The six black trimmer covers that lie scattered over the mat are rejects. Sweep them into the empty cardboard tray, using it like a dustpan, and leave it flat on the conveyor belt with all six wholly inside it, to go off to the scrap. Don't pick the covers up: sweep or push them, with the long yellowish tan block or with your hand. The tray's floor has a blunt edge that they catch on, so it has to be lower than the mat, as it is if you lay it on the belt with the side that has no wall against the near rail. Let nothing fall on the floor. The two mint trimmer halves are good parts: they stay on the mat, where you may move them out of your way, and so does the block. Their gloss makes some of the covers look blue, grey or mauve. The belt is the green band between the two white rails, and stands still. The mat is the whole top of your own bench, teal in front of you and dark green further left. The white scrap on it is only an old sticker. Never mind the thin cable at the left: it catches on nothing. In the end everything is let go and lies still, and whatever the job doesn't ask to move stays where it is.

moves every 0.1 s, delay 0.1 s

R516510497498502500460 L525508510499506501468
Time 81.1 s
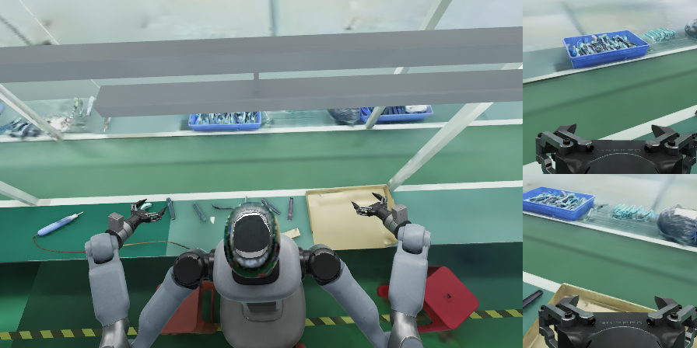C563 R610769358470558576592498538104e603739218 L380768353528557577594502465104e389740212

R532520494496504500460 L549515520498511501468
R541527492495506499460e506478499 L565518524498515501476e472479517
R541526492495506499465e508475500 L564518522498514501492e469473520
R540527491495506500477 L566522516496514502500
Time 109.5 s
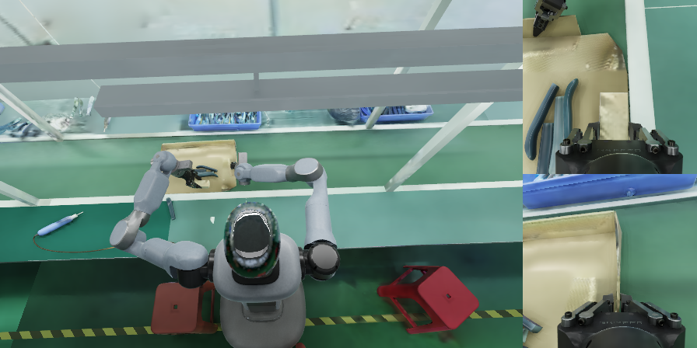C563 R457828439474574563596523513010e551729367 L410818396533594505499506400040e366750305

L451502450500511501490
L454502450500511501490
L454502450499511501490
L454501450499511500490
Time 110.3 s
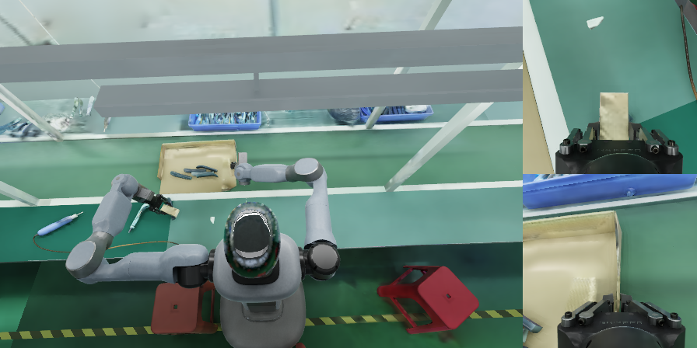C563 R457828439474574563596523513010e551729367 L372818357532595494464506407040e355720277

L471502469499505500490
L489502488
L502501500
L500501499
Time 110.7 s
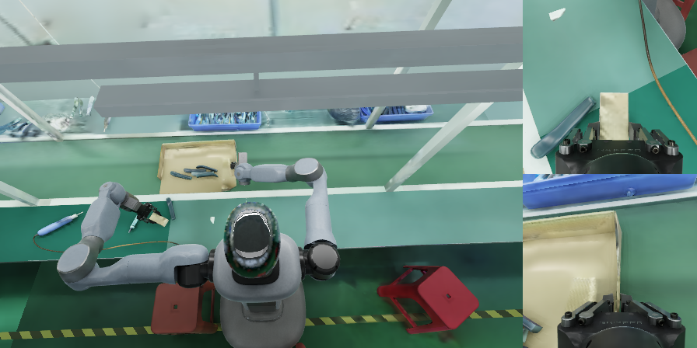C563 R457828439474574563596523513010e551729367 L362818348531595492458506409040e355713273

hold
L501516501500506500490
L501531503500512500490
L506527508500508499490
L506513511
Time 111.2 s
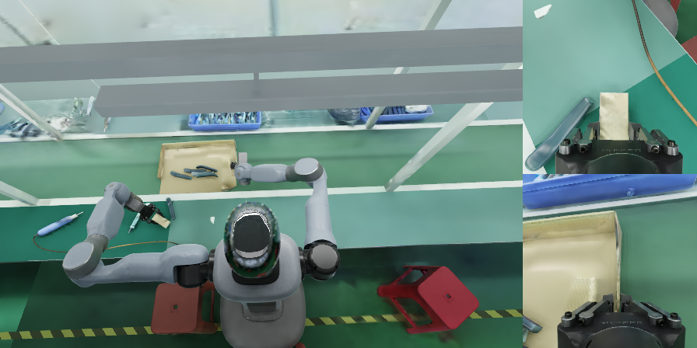C563 R457828439474574563596523513010e551729367 L363826348531594488449506414040e355719276

L510503524
L518500538
L525498549
L526498552
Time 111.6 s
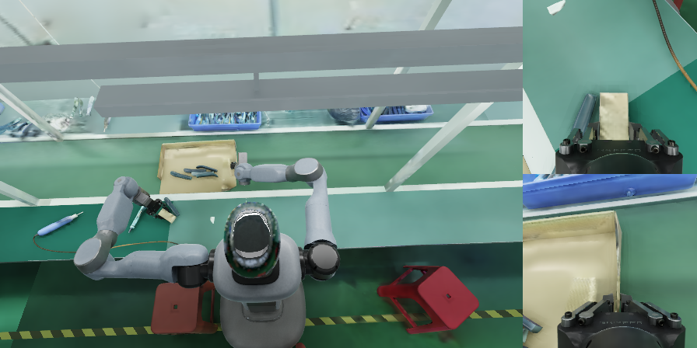C563 R457828439474574563596523513010e551729367 L369828358530594487448505414040e356729283

L524498556501482500490
L520498558501464500490
L509498558501460501490
L504498558501463500490
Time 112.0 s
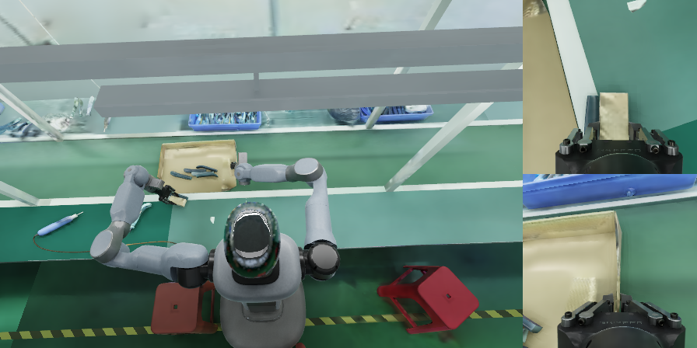C563 R457828439474574563596523513010e551729367 L379828379532595498479505402040e360741294

L499498560501479500490
L495500559500494500490
L495499553e520505553
L492499542e516495544
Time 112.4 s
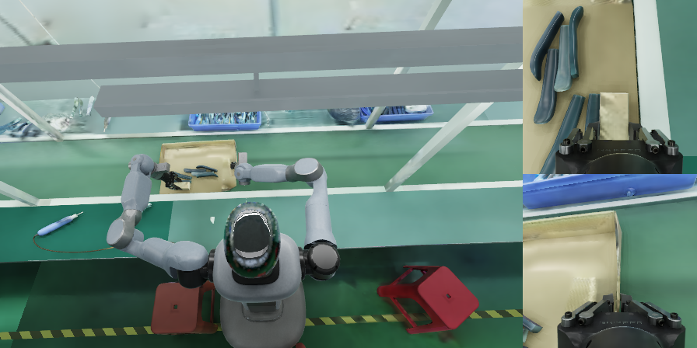C563 R457828439474574563596523513010e551729367 L381828402532594506502505400040e366748308

L492489511
L497479484
L498483457
L506492447
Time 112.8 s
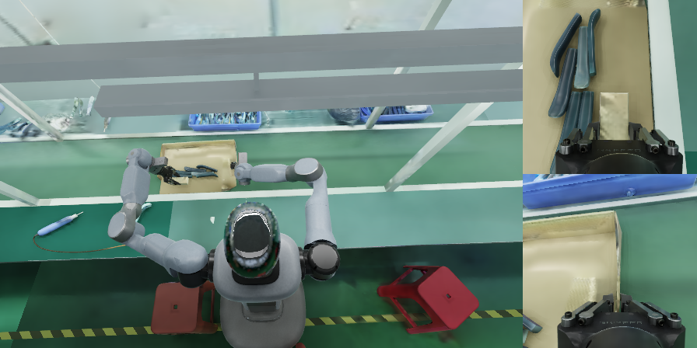C563 R457828439474574563596523513010e551729367 L379823404532594507505506400040e366744310

L508501440e478469443
L509502442e483463446
L508505442
L508508444
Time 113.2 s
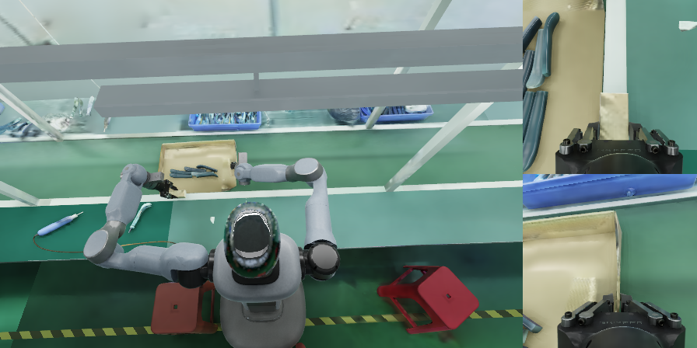C563 R457828439474574563596523513010e551729367 L379822382532594507505506400040e357733290

L507514460496501500490
L505519475493501500490
L504513490496501500490
L498505496
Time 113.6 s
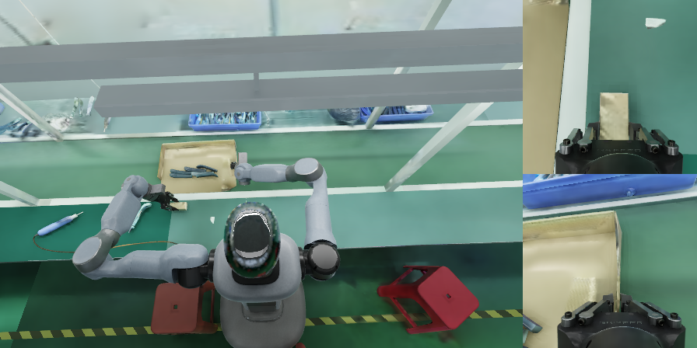C563 R457828439474574563596523513010e551729367 L382827368532595502503501400040e355726282

L498500500
hold
hold
R500500500500500500526 L499500500500500500523
R500500500500500500526 L499500500500499500523
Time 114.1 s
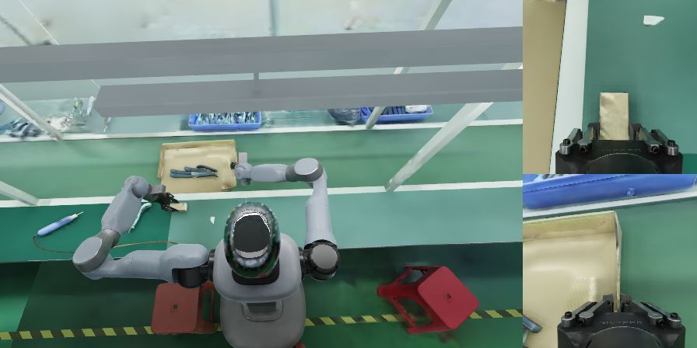C563 R457828439474574563596523514011e551729367 L381828367532595502503501400040e355726282

R501499500500500500521 L499500500500499500521
R503498503501500500507 L500500500500500500508
R503499503
R503499503
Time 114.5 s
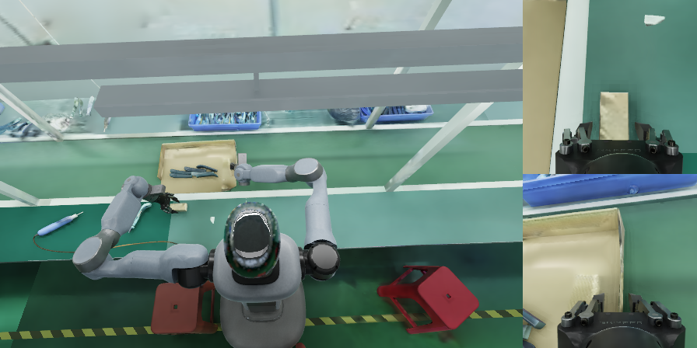C563 R457829438473574562596523514034e551729367 L381828367532595502504501400061e355726282

R502499502
R502499502
hold
hold
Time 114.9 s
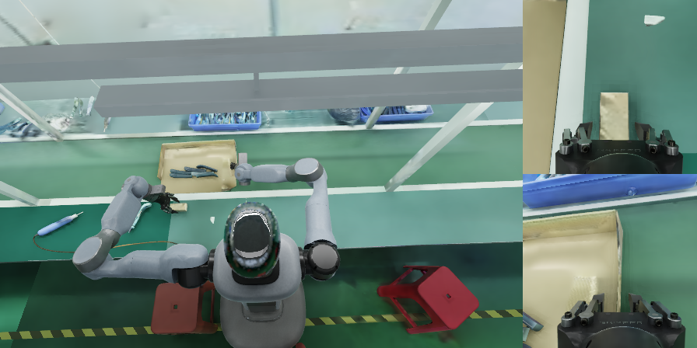C563 R457828438473573563596523514034e552729367 L381828367532595502504501400061e355726282

R505485488 L493481499
R510471477 L487463499
R510463470 L481451503
R508464467 L483452502
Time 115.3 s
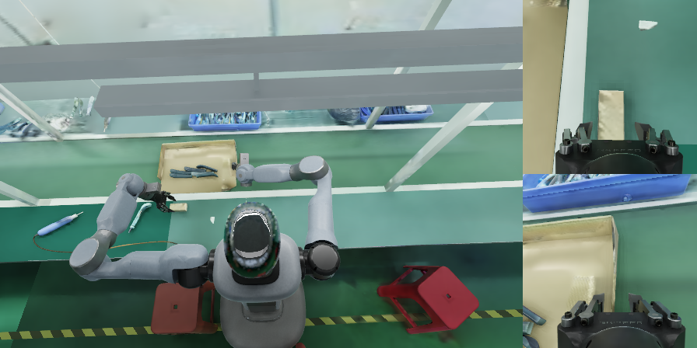C563 R461821434474573563597522514034e557724367 L378819367532595501503500400061e355723280

R510464467 L489471501
R510464467e525485496 L496489502
R504478479e516495497
R498493490
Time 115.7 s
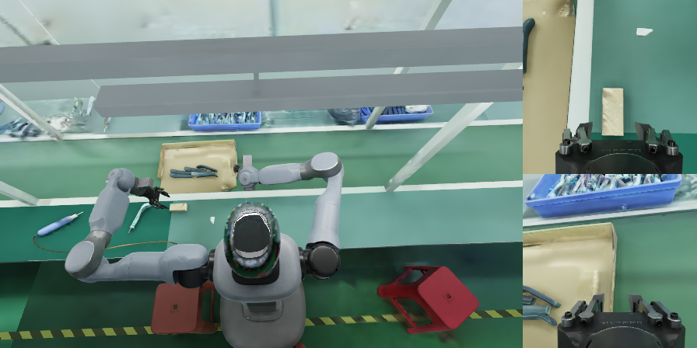C563 R465808422474573563596523514034e565717366 L374809367532595502503501400061e355721278

R499500498
hold
hold
hold
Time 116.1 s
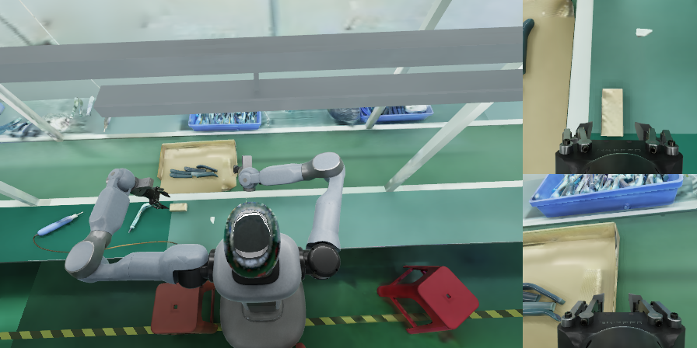C563 R465807421473573563596523514034e566716366 L375809367532595502503501400061e355721278

hold
hold
hold
hold
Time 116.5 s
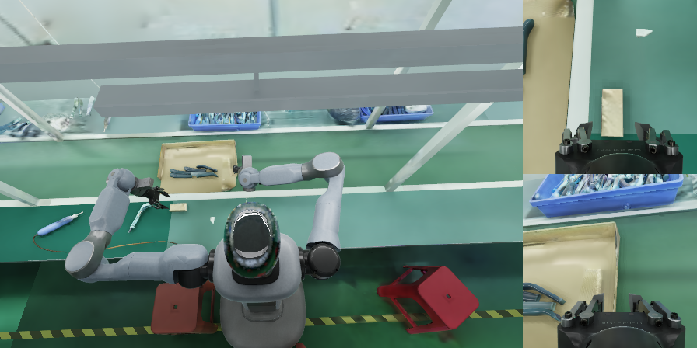C563 R465807421473573563596523514034e566717366 L375809367532595502503501400061e355721278

hold
hold
hold
hold
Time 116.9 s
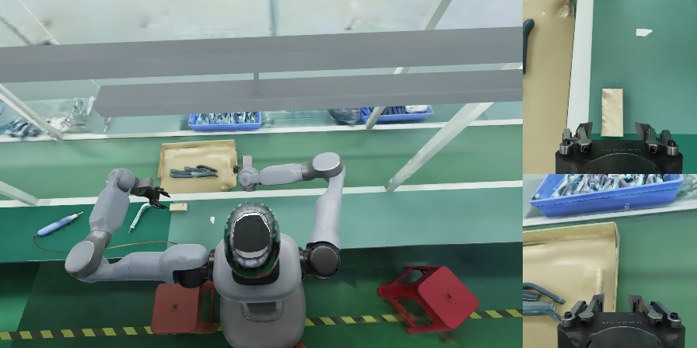C563 R465807421473573563596523514034e566717366 L375809367532595502503501400061e355721278

hold
hold
hold
hold
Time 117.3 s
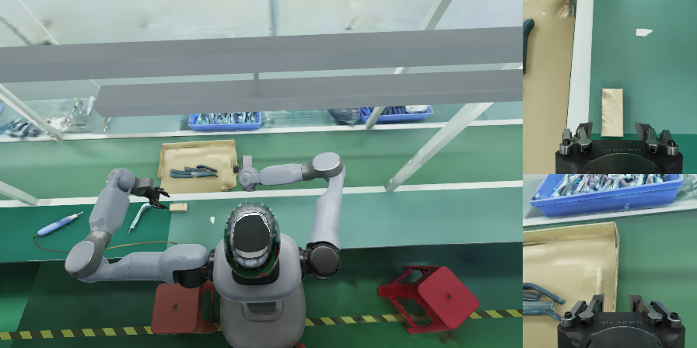C563 R465807421473573563596523514034e566717366 L375809367532595502503501400061e355720278

done
